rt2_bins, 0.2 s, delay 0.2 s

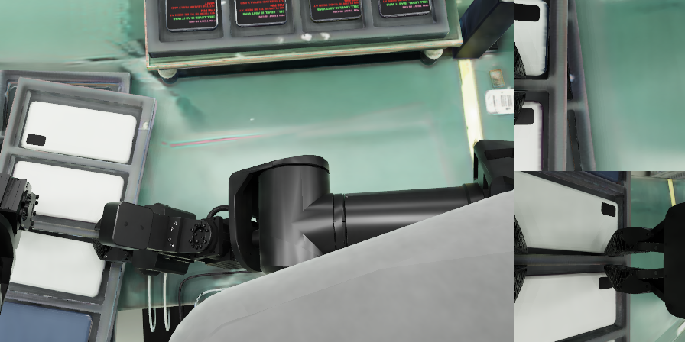R 242 259 63, 16 74 -65, 97 -22 -1, 11. L 270 378 64, 4 24 -97, 97 -24 -1, 11. Camera 150 46 929, 19 -1 -98, -8 -100 0

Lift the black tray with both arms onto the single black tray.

0 138 132 127 127 128 137 255 133 133 126 128 128 138 255
